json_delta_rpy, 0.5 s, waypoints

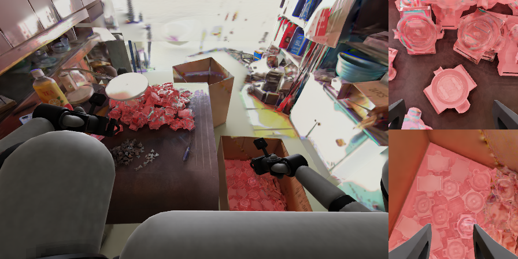R 505 -226 245, 54 19 -82, 34 -94 0, 37. L 549 397 434, 62 -15 -77, -24 -97 0, 82. Base. Camera 62 57 928, 69 0 -72, 1 -100 1

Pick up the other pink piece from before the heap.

{"right": {"position": {"x": 1.2, "y": 0.6, "z": 1.0}, "rotation": {"roll": 0.0, "pitch": -0.2, "yaw": 0.1}, "grip": 0.42}, "left": {"position": {"x": 21.9, "y": -3.4, "z": -29.6}, "rotation": {"roll": 0.0, "pitch": 0.7, "yaw": 0.4}, "grip": 0.93}, "base": {"forward": -0.1, "left": 0.0, "turn_left": 0.0}}
